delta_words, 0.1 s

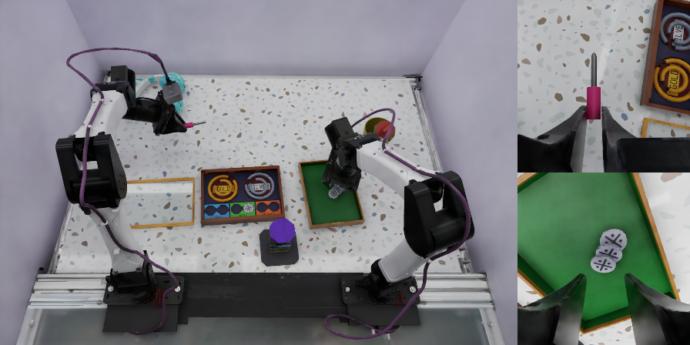R 241 911 453, 13 96 26, 94 -3 -34, 44. L -204 820 599, 83 51 23, 28 -2 -96, 14. Camera 964, 1 88 48, 100 -1 0

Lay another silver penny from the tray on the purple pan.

R left 3 up 3 away 2 tipaway 1 tipleft 2 open 1 L right 0 tipaway 0 close 14
